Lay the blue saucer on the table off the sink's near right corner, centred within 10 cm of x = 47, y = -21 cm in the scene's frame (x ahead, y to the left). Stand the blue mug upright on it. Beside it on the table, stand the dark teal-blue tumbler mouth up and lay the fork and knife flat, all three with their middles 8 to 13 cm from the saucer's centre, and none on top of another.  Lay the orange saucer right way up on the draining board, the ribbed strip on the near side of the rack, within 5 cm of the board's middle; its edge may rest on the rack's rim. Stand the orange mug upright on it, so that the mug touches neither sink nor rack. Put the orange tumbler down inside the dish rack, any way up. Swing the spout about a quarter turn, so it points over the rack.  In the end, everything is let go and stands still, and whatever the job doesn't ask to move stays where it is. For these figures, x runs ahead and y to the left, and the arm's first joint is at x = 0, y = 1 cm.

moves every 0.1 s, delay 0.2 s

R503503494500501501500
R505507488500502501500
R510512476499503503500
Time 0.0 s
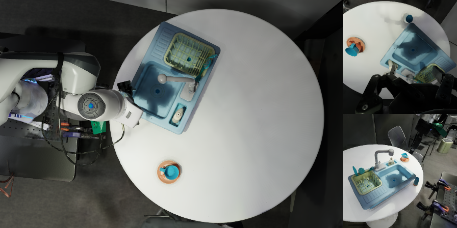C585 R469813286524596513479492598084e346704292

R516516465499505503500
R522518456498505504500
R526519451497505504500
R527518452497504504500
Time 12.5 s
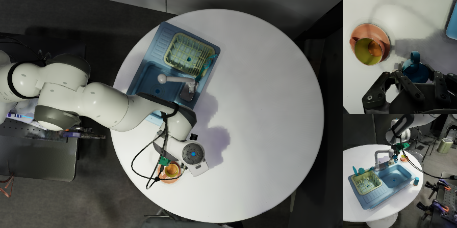C585 R516872243500600500531499595056e424745287

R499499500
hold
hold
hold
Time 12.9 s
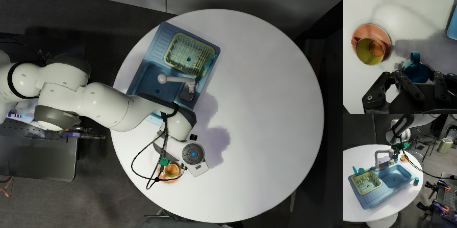C585 R516872242500600500530500595056e424745287

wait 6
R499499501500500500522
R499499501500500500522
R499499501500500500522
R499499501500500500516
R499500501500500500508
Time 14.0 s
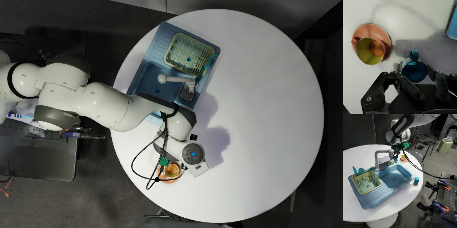C585 R516872242500600500530500595070e424745287

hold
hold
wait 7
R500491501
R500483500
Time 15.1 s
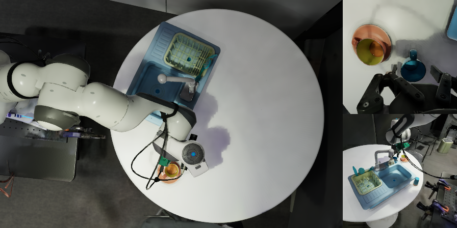C585 R516872242500600500530500595078e424745287

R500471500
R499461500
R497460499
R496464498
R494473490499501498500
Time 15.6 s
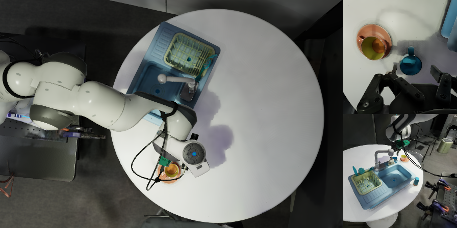C585 R517863243501600500530500595078e421741287

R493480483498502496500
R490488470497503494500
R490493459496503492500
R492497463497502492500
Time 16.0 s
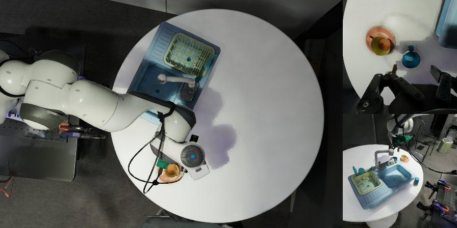C585 R515855239503600499532500595078e418736287

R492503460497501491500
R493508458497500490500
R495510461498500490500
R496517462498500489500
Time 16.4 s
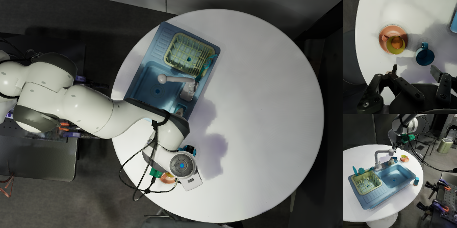C585 R512855227509599494536502593078e416734284

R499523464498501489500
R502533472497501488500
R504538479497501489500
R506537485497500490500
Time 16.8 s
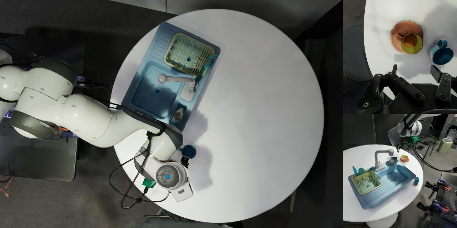C585 R510859217518598492539501592078e416735280

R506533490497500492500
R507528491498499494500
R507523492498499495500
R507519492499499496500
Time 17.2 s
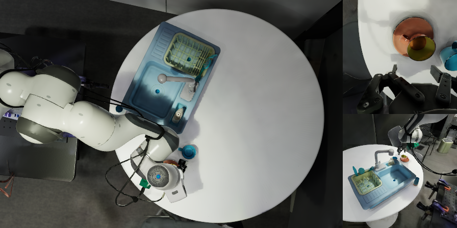C585 R509869216524596489540500592078e418739277

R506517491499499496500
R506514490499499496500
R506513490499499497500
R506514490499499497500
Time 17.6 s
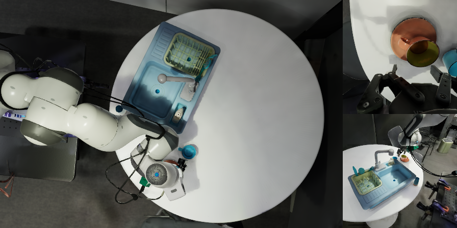C585 R510873216525596489541500591078e419741276

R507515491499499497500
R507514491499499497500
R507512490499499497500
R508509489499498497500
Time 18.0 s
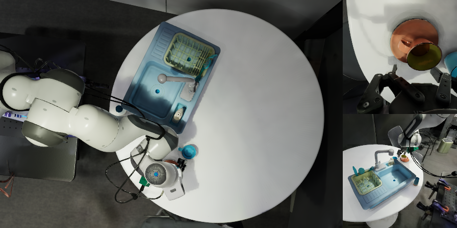C585 R509875216526596489541500591078e420742276

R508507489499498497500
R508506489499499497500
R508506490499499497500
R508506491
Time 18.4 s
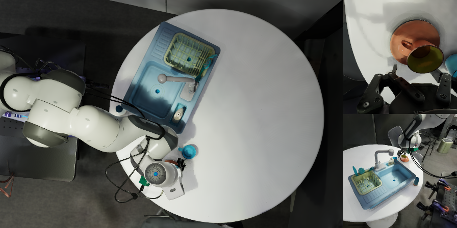C585 R509876216526596489541500591078e420743275

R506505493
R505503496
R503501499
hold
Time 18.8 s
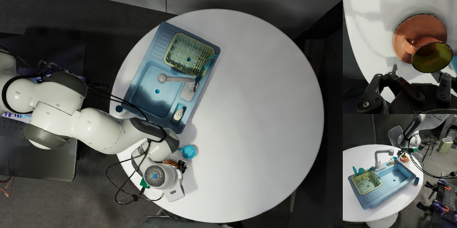C585 R511878213528595488540500592078e421745274

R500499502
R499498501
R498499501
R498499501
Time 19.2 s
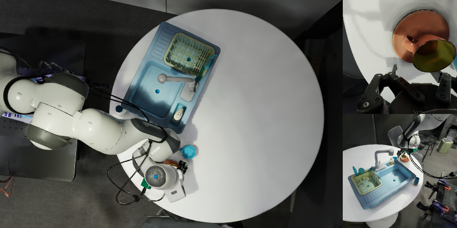C585 R512878214528595488540500592078e421745274

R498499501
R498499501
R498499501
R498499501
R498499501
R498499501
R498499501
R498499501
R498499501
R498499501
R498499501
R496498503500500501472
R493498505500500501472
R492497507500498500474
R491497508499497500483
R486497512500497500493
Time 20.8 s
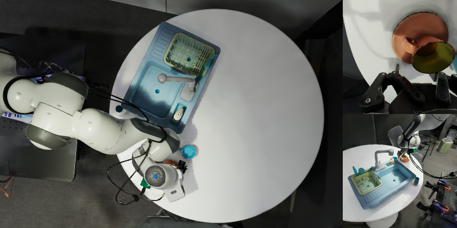C585 R510878214528595488539500592058e421745274

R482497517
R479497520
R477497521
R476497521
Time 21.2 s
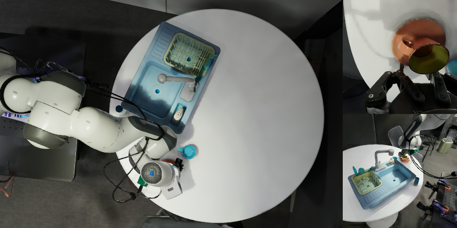C585 R507878217528595488538500593050e419742275

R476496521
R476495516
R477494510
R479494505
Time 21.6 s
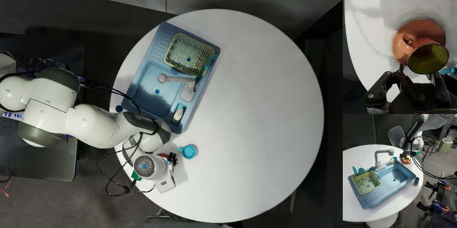C585 R500878223528595488538500593050e417738276

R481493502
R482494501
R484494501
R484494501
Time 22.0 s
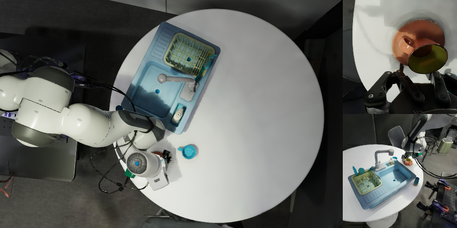C585 R494877224528595488538500593050e414735276

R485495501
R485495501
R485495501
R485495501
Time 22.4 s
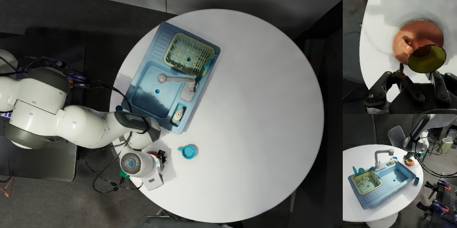C585 R490877224528595488538500593050e412732274

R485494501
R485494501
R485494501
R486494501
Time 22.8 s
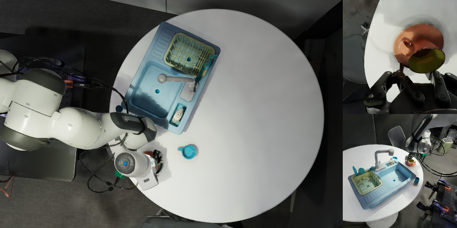C585 R485876225528595488538500593050e409730273

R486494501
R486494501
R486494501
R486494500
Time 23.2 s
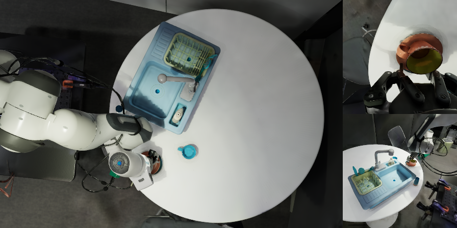C585 R480875225528595489537500593050e407728272

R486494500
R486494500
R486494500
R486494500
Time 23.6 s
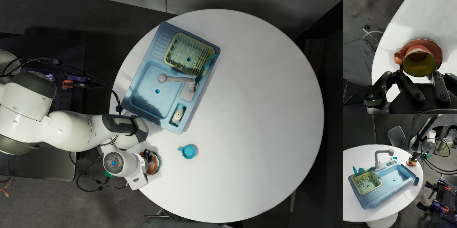C585 R476875225528595489537500593050e404727271

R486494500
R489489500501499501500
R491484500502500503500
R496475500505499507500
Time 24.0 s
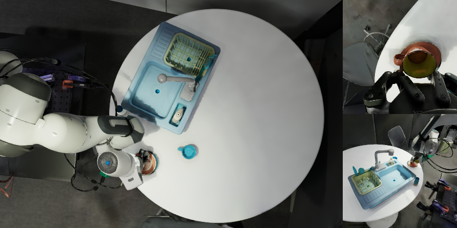C585 R471874225527596489537500593050e401724271

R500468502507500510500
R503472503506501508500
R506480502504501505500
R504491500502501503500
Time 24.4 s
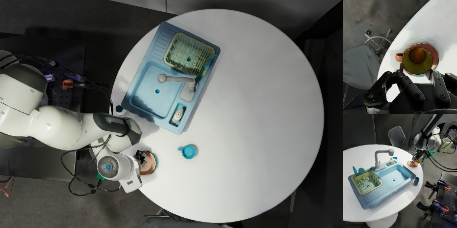C585 R469868225521598493536499593050e399721276

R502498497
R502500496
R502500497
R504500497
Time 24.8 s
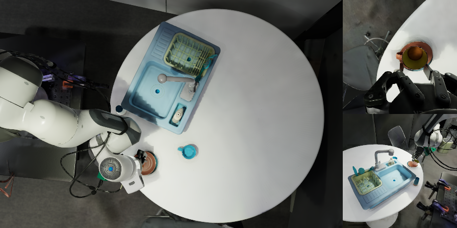C585 R469866226519598494536498593050e398719279

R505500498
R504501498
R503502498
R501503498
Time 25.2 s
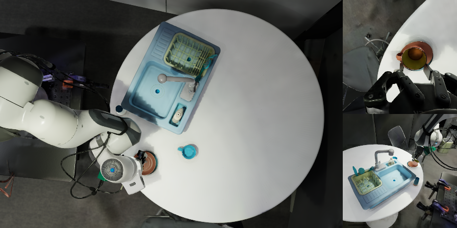C585 R470865226518598495537498593050e398719279

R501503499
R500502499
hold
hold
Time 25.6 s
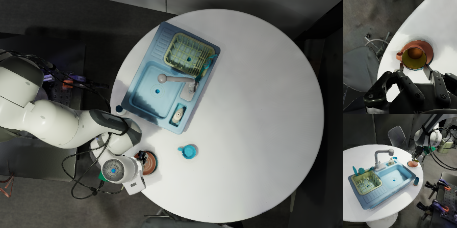C585 R470865226518598495537498593050e398719279

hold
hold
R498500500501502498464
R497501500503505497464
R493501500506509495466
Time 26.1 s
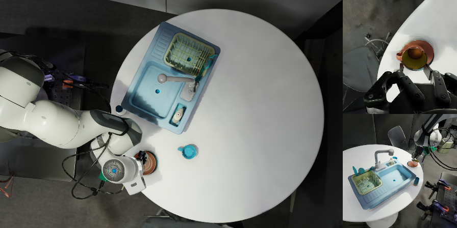C585 R470866225518598495537498593048e398720278

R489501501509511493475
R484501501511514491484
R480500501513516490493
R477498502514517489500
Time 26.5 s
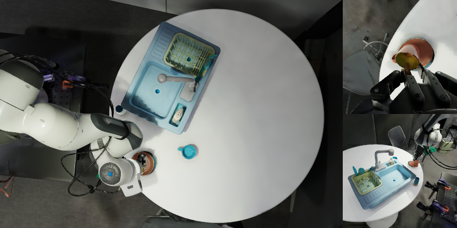C585 R469867225522598499548490587013e397720276

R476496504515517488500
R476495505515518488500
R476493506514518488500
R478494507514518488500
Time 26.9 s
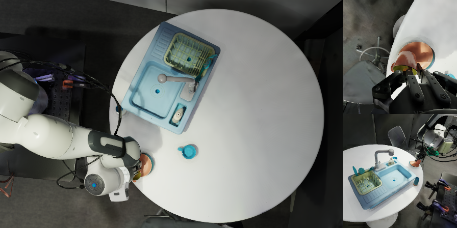C585 R464869224533594508563472573014e394719270

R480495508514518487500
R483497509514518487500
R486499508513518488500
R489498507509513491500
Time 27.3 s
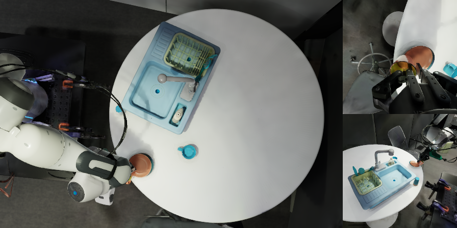C585 R459869224545588515572454553014e390719266

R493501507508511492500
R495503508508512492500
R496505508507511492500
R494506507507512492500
